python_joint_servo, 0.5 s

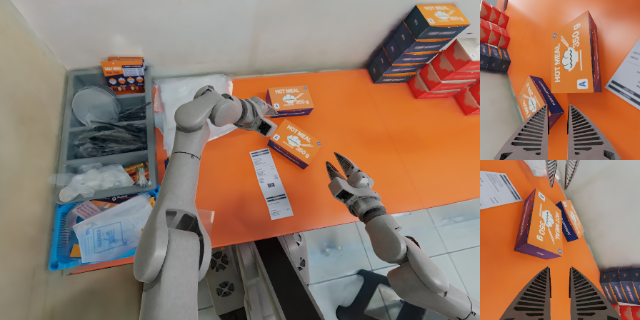R joints -106 -35 -26 -145 -47 -65 4, 279 -268 100, 83 -20 -52, 37 -50 78, 35. L joints 25 12 39 -54 46 -39 -51, 485 -106 104, 23 -66 -71, -44 58 -68, 36. Base. Camera 103 181 774, 35 -18 -92, -27 -96 9
right.servo_j([-1.857, -0.602, -0.445, -2.524, -0.816, -1.138, 0.076])
right.gripper.move(0.035)
left.servo_j([0.441, 0.216, 0.678, -0.947, 0.798, -0.689, -0.892])
left.gripper.move(0.036)
base.move(0.000, 0.000, 0.000)

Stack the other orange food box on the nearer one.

right.servo_j([-1.824, -0.544, -0.445, -2.378, -0.758, -1.038, 0.003])
right.gripper.move(0.036)
left.servo_j([0.396, 0.165, 0.750, -0.740, 0.880, -0.743, -0.710])
